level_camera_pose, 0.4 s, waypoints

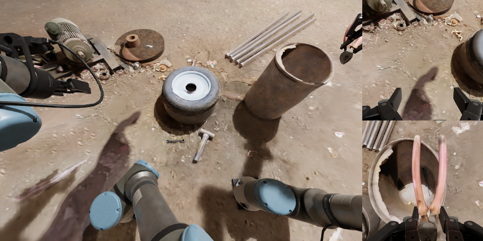R 599 310 438, 8 98 17, 85 2 -52, 37. L -359 356 282, -4 88 48, 100 -1 10, 88. Camera 772, -1 90 44, 100 1 0
R650577359508598517585502448037 L410589320496588548600499510088

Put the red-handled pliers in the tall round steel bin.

R642622372500600501585500448000
